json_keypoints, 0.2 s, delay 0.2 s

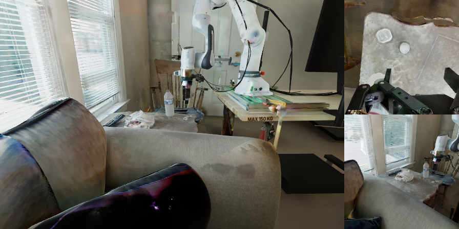R 383 -31 129, 4 3 -100, -7 100 3, 88. Camera 491 1132 469, -2 -94 -34, -100 2 0
{"arm": {"points": [379.0, -34.4, 248.7, 387.3, -84.8, 127.5, 379.3, 22.6, 130.2]}}

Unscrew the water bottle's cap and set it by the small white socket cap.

{"arm": {"points": [361.4, -37.0, 265.6, 366.5, -90.6, 145.5, 357.5, 16.8, 145.6]}}
